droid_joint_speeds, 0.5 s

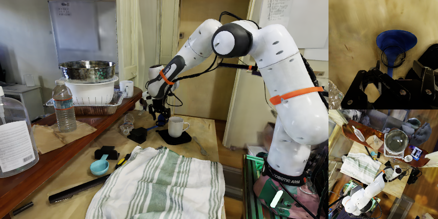R joints -5 32 -18 -105 0 138 -102, 594 -269 41, -5 -18 -98, -99 14 2, 78. Camera 226 639 507, 33 -87 -37, -93 -37 5

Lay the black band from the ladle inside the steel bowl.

[-0.02, 0.04, 0.02, 0.00, 0.01, 0.04, 0.00, 0.12]
